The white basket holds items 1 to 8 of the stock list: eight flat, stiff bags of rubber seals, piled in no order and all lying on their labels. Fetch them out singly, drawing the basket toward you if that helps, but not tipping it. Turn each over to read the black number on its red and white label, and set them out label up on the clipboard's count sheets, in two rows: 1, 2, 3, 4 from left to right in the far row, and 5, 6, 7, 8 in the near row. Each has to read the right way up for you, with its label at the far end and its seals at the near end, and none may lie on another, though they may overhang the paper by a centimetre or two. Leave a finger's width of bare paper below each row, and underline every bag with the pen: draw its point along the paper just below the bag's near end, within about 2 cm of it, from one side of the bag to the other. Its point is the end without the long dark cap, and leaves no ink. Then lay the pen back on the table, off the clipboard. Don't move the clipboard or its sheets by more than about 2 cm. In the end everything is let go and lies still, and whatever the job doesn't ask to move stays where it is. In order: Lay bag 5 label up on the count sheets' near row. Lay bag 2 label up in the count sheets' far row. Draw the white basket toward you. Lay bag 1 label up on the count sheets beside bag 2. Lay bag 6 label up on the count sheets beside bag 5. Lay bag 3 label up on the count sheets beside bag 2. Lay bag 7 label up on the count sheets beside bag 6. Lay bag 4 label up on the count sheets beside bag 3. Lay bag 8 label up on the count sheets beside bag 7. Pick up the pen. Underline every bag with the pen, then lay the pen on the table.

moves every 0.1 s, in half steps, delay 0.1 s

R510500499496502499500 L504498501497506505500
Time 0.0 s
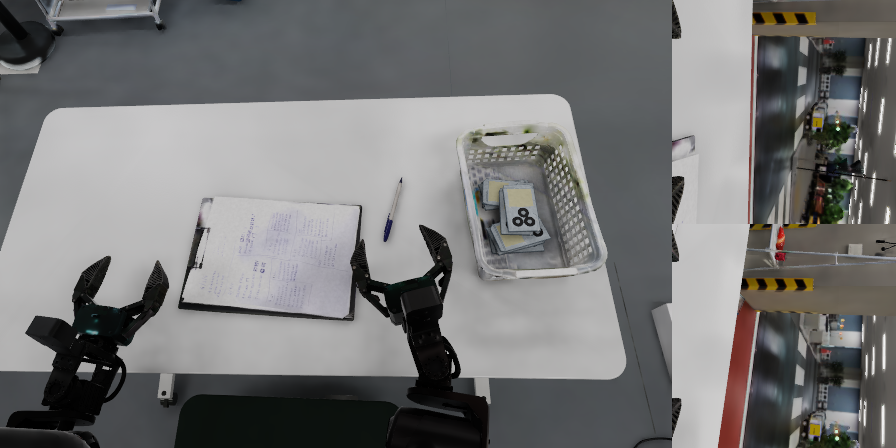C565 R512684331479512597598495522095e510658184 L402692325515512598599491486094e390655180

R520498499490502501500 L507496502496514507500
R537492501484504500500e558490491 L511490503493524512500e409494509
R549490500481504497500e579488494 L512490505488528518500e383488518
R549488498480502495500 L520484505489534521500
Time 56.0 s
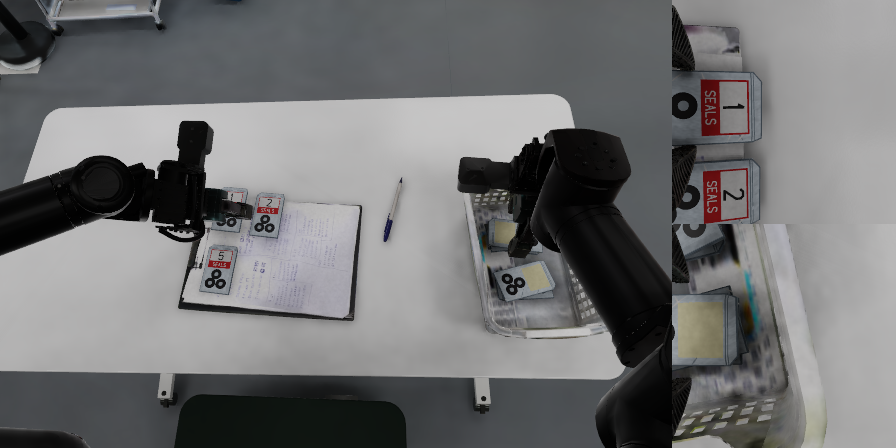C565 R570709333500600501516499599071e566613252 L436711348504594534599500490057e369617283

R493512498 L501514498
R494506500498500500471 L502506500502500500514
R496504499498500500471 L502504500502500500507
R496502499498500500476 L503502497500500500505
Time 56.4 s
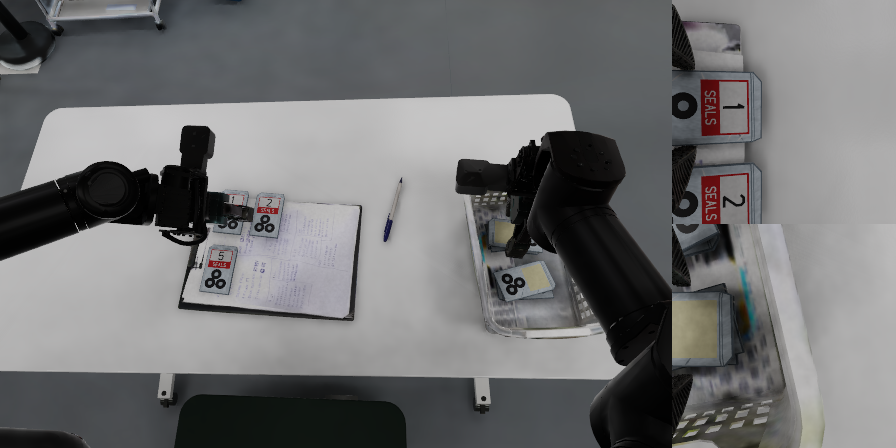C565 R570711333500600500517500599057e565614252 L436713348504594534599500490063e370618282

R496502501500500500486
R494502501500500500486
R496502501500500500486
R492474500500500506490 L500482500
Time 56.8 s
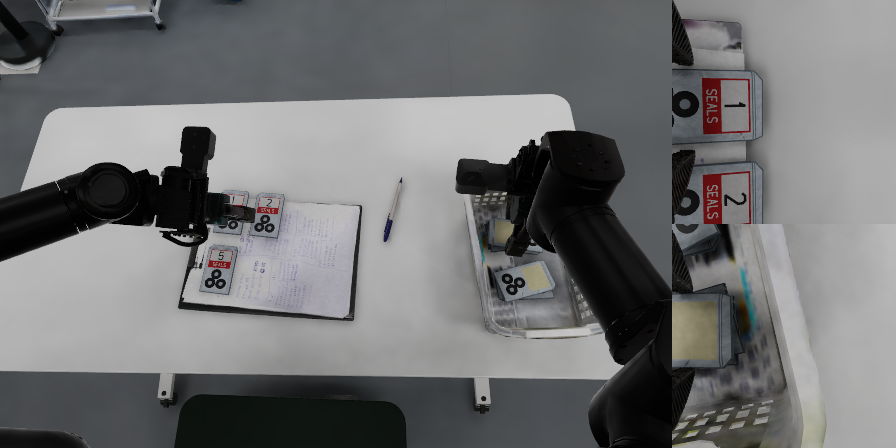C565 R570711333500600500517500599058e565614252 L436713348504594534599500490064e369618282

R487448499499500511490 L500464500
R488428501498502517490 L514458497506504490500
R485424500495504522490 L525464492512508481500
R486428502495504522490 L527474483511510479500
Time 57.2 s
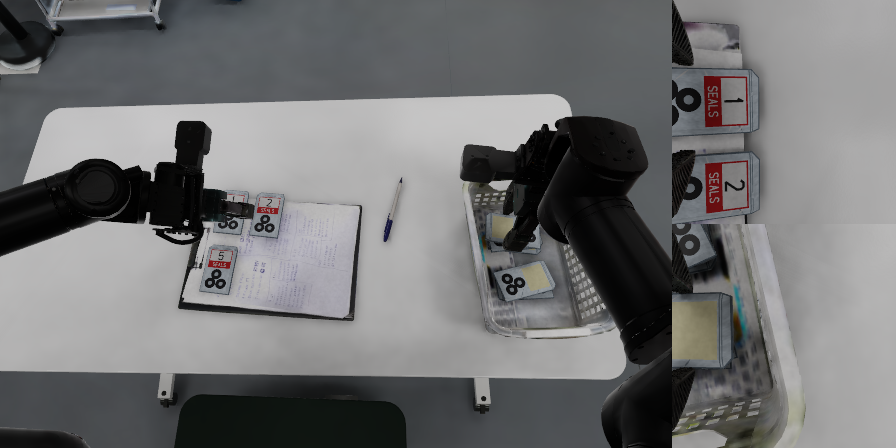C565 R565700332488599496517506598058e567611252 L438707347510592538599494487064e365617281

R486430502495506522490 L528474480511510479500
R484428500494506526490 L530470482513510478500
R486436502496504524490 L527476483512508481500
R477442500496506524490 L528474480513510478500
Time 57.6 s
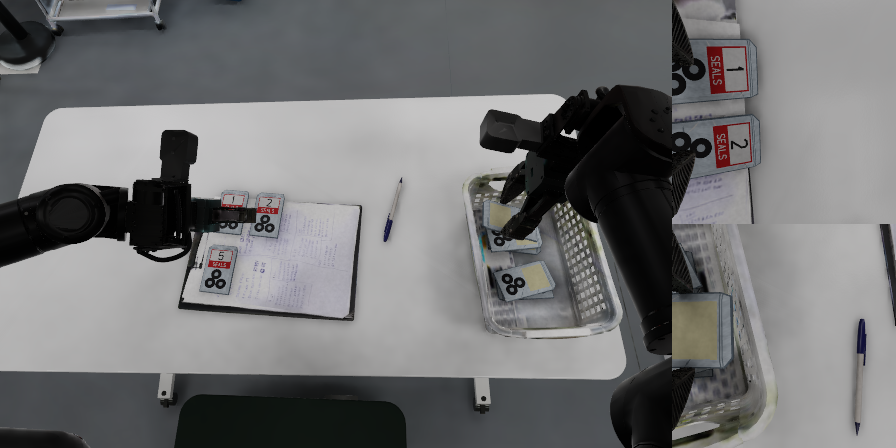C565 R561687331471595492518513598058e568608252 L443702344526586544596481480064e356618276

R460444496493506529490 L531468478514512474500
R471458499495504522490 L522476482510508481500
R463468499495504522490 L524476481510508481500
R441470495495504528490 L532468481514512476500
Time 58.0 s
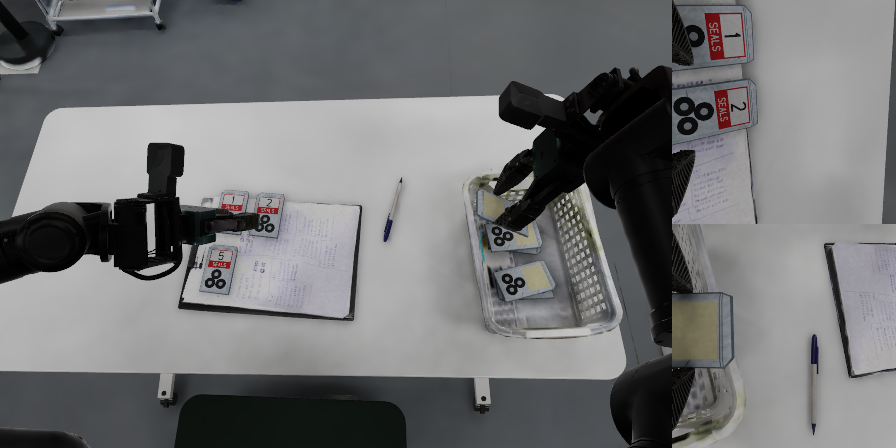C565 R554679330457589490518520596058e567607253 L448697341540578548591470472064e351619271

R451478496496504524490e502490501 L520478482510508483500
R452480492493504522490e502490501 L522478480510508483500
R449476488492504525490 L532468481514510476500
R458480490493504522490 L522478482510508481500
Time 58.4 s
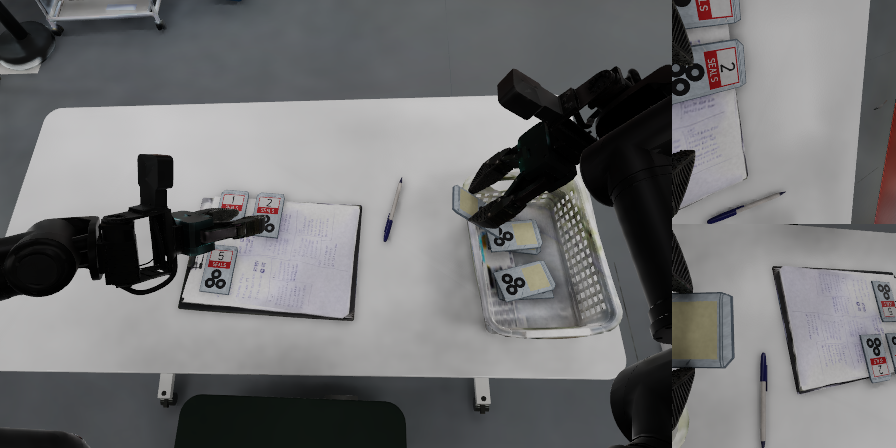C565 R541673329438578487515528595058e567606254 L455690337557564552582459461064e346620266

R452480492493504522490 L522480480510508481500
R440476491493504529490 L529470482514510476500
R449480493495502522490 L522480480510508483500
R450482490493504522490 L522482480508508483500
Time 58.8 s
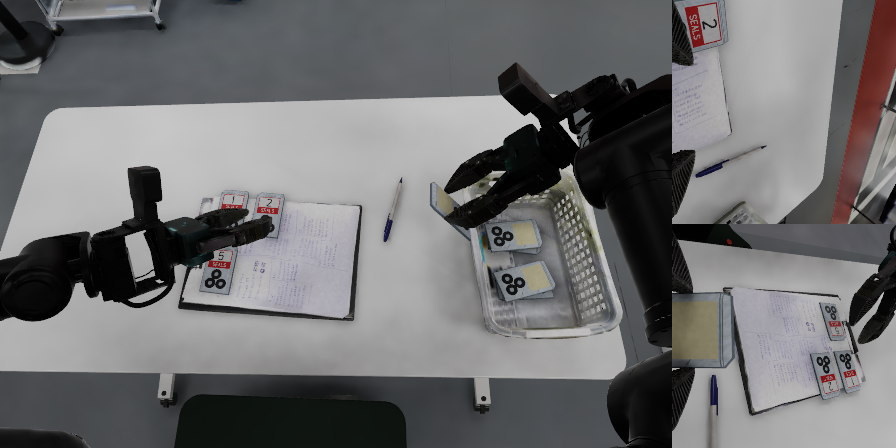C565 R532669327427567486513534593058e567608253 L460685335567552553574452454064e344623263

R438474491493504529490 L530470480512512476500
R452482492493502522490 L520482482510508481500
R450482492493502522490e500500500 L518484483510506483512
R438474491493504529490e501502498 L524474481513510478512
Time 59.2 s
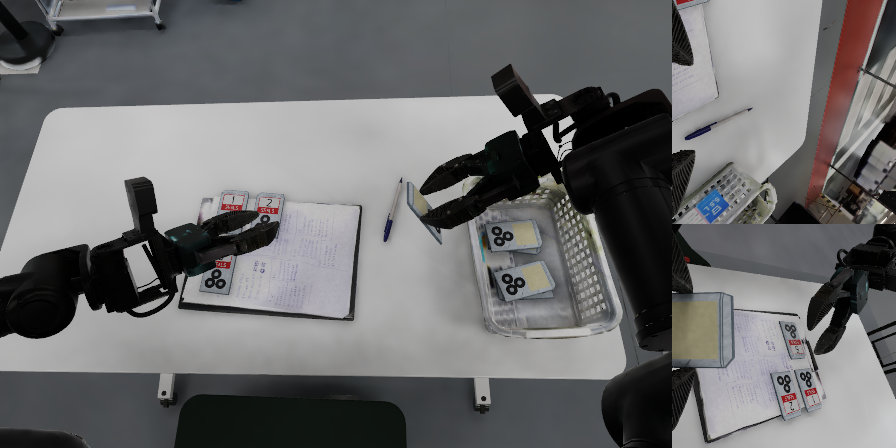C565 R519664326415550485507540591058e567610253 L466679331578535552562445444066e343626260

R454484491493504520490 L520484482510508483510
R456482491493504520490 L522484482510508483505
R444474490493504529490 L532474479512512476500
R452482490493502522490 L525482483510508481500
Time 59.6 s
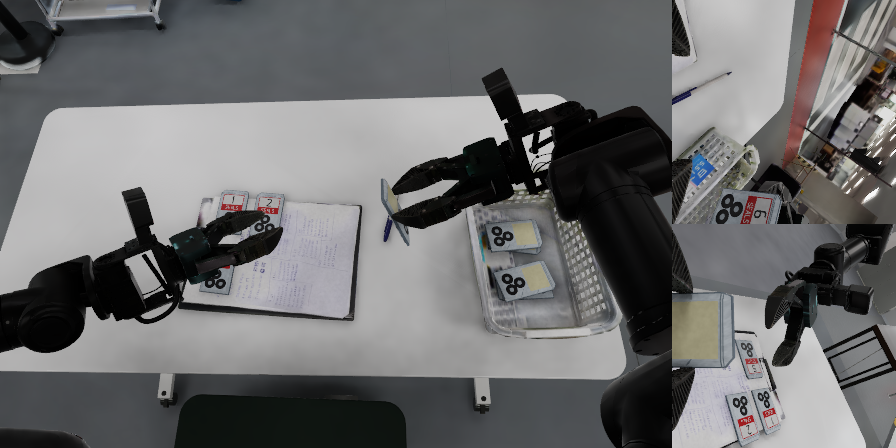C565 R510660324408536485503545589058e566611252 L470674328585521549551443436076e344629258

R450484490493502522490 L523484484510506483500
R440474493493504529490 L528474480513510478500
R450482490493504522490 L525482483510510481500
R448482491493502522490 L523482486510508481500
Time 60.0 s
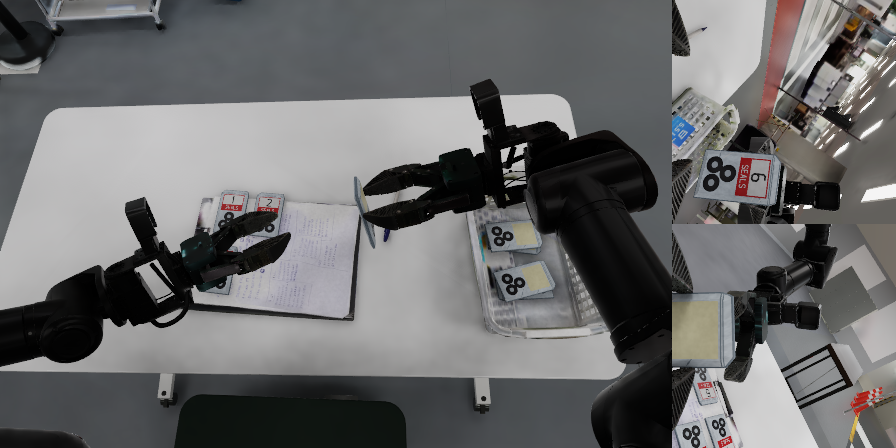C565 R499655323403518486497549587058e566615251 L475669324590504544538442428076e348634257

R446476491494504526490 L525474485512508481500
R448482491494502524490 L525480483510508483500
R476492494497500511490 L521480486510508483500
R492496500 L522478488510508483500
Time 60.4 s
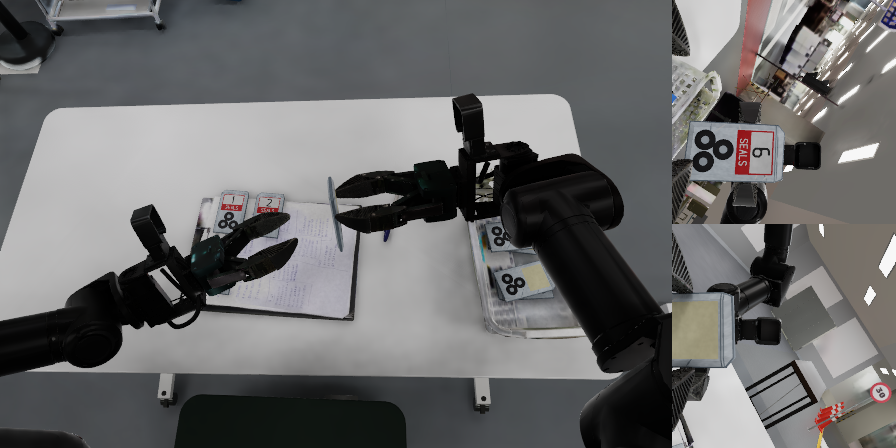C565 R489652321401502487490552585058e565618250 L480664320592487537524443421076e353639257

L520482491508506483500
L515486492507504488500
L513490493506504490500
L509488496506504490500
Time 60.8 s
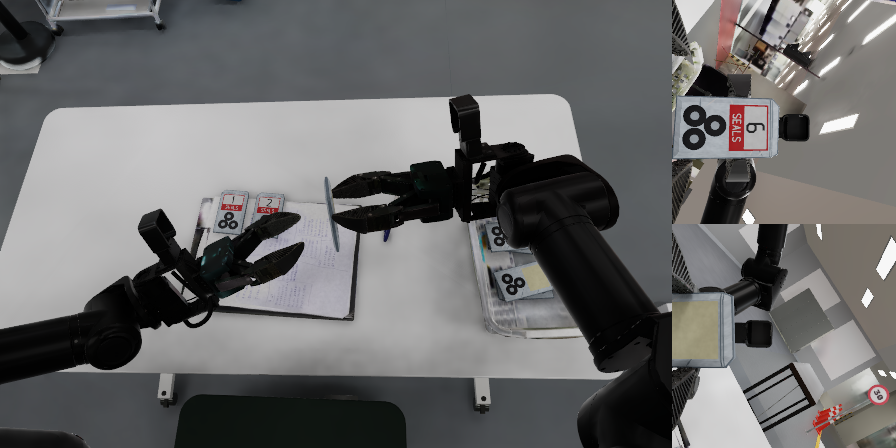C565 R489652321401502487490552585058e564619251 L484661318592476533515446417076e358642257

L509488496506502492500
L510490498504502493500
L511490495504504493500
L508492498502502493500
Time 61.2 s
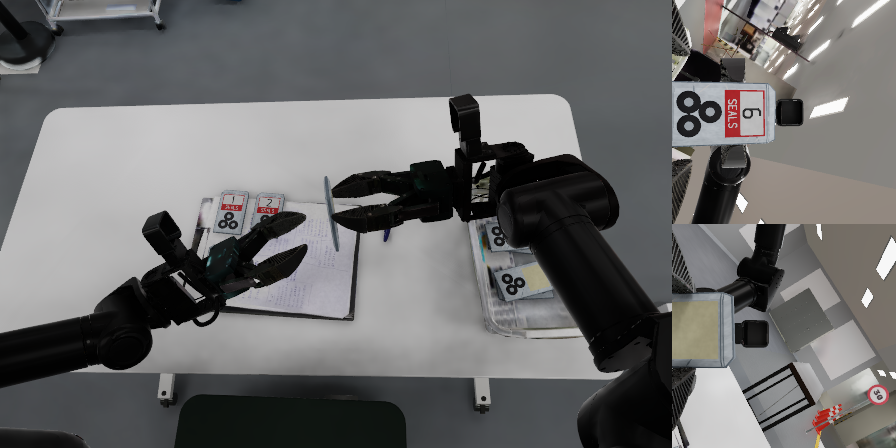C565 R489651321401502487490552585058e564619251 L486659317591471530511448415076e361644257

L502496500
hold
hold
hold
